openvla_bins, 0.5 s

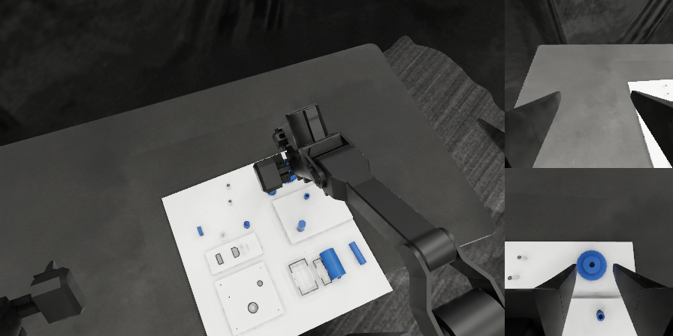R 83 -17 777, -20 -8 98, 92 -36 15, 44. L -322 154 494, -25 -36 90, 94 -31 14, 86. Camera 789, -1 -43 -90

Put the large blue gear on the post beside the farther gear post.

125 131 149 124 130 126 135 128 128 128 128 128 128 255
